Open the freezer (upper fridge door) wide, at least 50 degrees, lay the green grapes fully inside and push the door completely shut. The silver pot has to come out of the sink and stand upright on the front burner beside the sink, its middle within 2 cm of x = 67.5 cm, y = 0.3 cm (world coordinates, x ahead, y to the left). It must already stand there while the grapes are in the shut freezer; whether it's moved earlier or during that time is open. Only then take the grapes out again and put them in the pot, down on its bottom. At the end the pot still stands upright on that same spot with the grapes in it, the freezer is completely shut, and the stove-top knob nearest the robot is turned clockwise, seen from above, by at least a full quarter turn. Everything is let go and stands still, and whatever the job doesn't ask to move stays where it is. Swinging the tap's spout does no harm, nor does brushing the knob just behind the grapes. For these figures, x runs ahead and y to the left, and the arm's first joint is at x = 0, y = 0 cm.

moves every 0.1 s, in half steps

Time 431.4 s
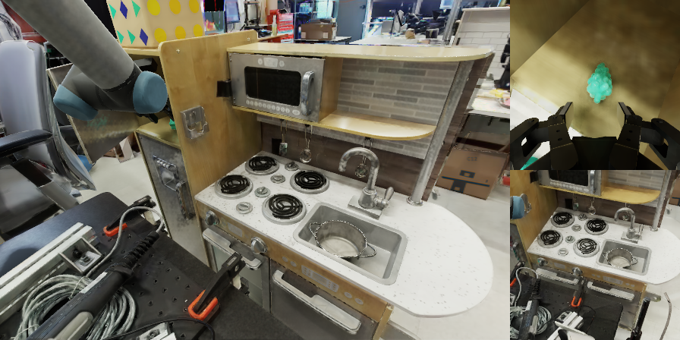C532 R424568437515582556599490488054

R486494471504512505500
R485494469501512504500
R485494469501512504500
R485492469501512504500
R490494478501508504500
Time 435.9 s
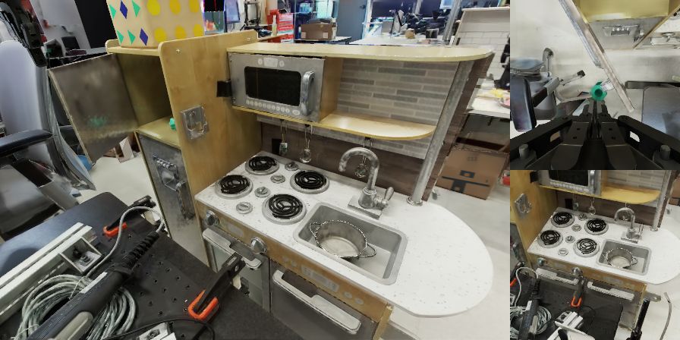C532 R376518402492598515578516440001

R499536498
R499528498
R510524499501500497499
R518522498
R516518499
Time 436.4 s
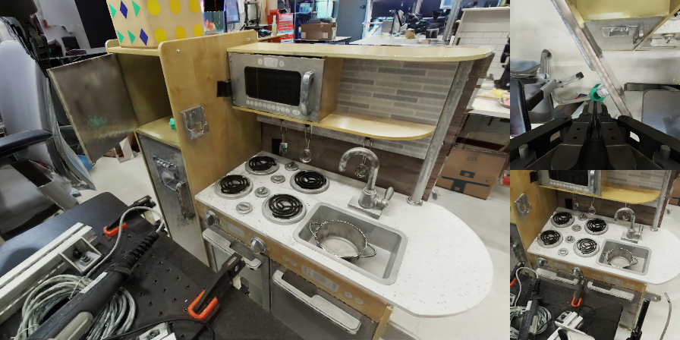C532 R378524402493598516578515440001

R520510497501500497499
R525506498502502495499
R535506496504502494499
R533504497504502494499
R535504496502500495499
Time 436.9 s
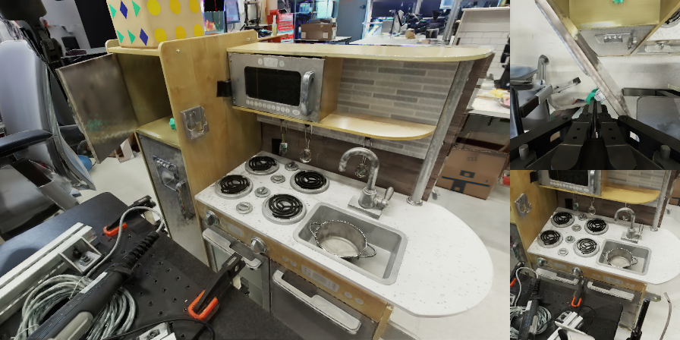C532 R383525402496598518578515439001

R533504497502500495499
R535504496502500495499
R534502499504502494499
R534502501504502492499
R534502501504502492499
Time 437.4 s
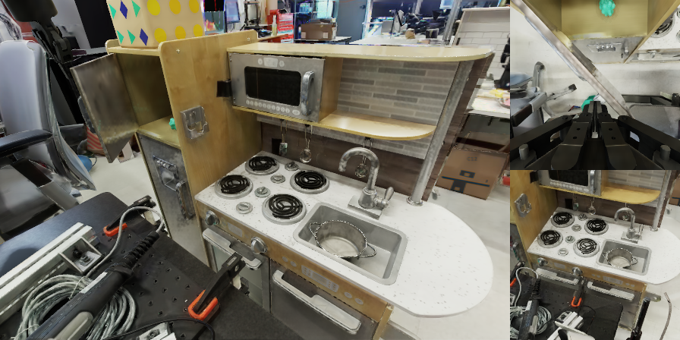C532 R391525402500598521578513439001

R536502500504500492499
R536502500504500492499
R534502501504500492499
R534500499504500492499
R527500499504500494499
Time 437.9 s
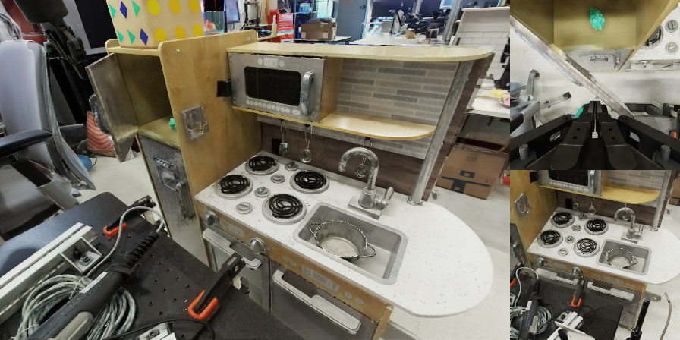C532 R398526403506597524579510439001

R526500502504500494499
R527502505504502494499
R534500507504502492499
R534502507504502492499
R534502507504500492499
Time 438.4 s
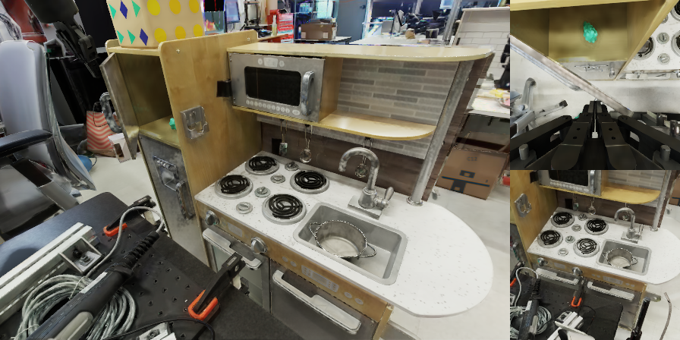C532 R406525404511595527579508439001

R532504508504500492499
R534504507504500492499
R527504503502500495499
R525504506502500495499
R525504510504502494499
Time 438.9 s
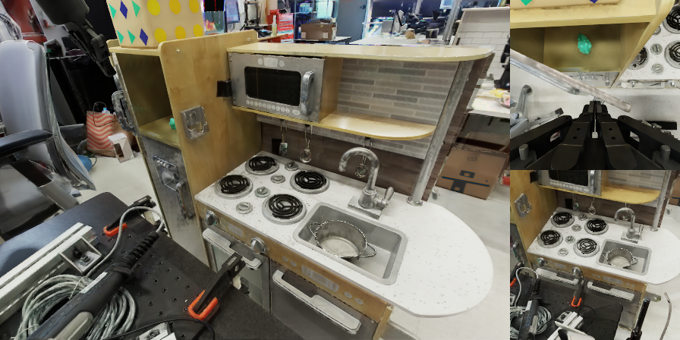C532 R412525406516594530579506439001

R531504515504502492499
R531502515504500492499
R531502515504500492499
R531502515506500492499
R531502515504502492499
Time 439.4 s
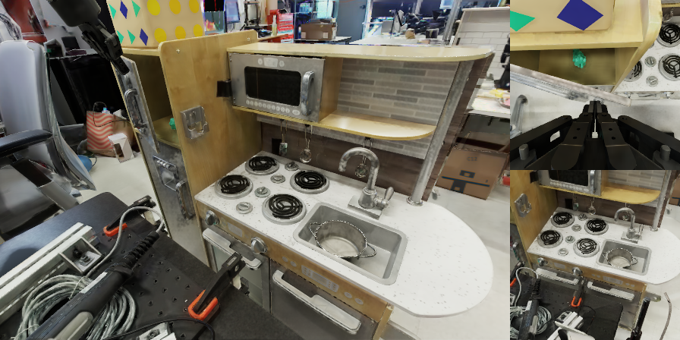C532 R419525410521592534579504439001

R525504510
R521502512502500495499
R519502512
R520500514504500494499
R518502511
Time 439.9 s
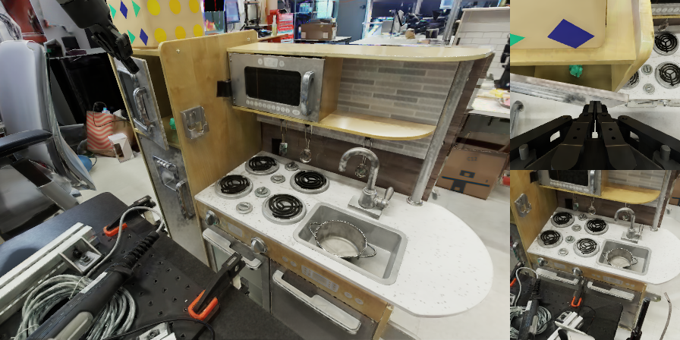C532 R423525413525590536579503439001

R517500511502500495499
R514502510
R512500511502500495499
R511500509
R511500509
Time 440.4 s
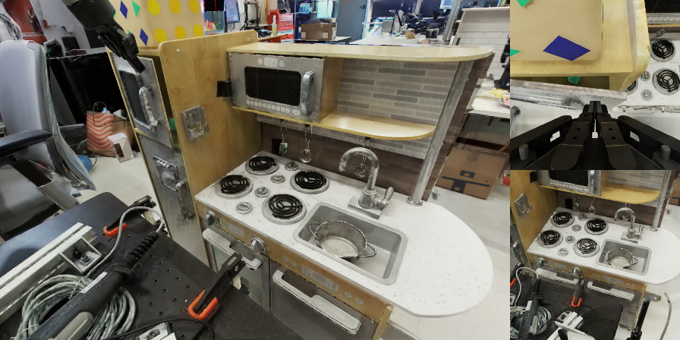C532 R426525415527589537579501439001

R509502507501500497499
R509500507
R508500506
R506502504
R506500504501500497499
